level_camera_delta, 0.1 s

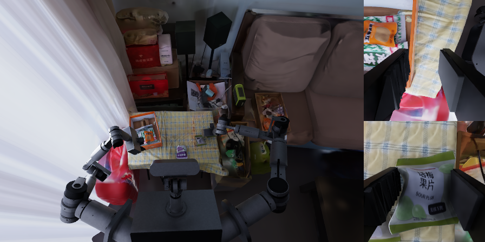R 200 1267 616, -5 89 45, 100 1 9, 52. L -242 1170 465, 28 95 9, 31 0 -95, 32. Camera 1307, 0 88 48, 100 0 0

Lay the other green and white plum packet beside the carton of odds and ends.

R502517498500500500496 L500500500500500500501
